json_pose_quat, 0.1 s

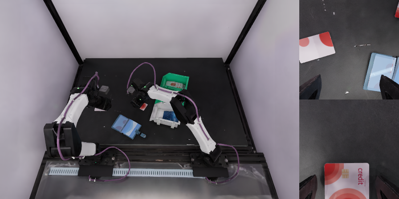R 363 105 22, 20 35 -92, 87 -50 0, 64. L 281 285 125, 29 -18 -94, -28 -96 10, 66. Camera -182 -3 965, 51 3 -86, 2 -100 -2
{"right": {"position": [0.363, 0.105, 0.022], "rotation": [0.104, -0.848, -0.488, -0.178], "gripper": 0.064}, "left": {"position": [0.281, 0.285, 0.125], "rotation": [0.072, 0.977, -0.129, 0.156], "gripper": 0.066}}

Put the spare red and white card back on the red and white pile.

{"right": {"position": [0.361, 0.103, 0.012], "rotation": [0.103, -0.849, -0.489, -0.174]}}
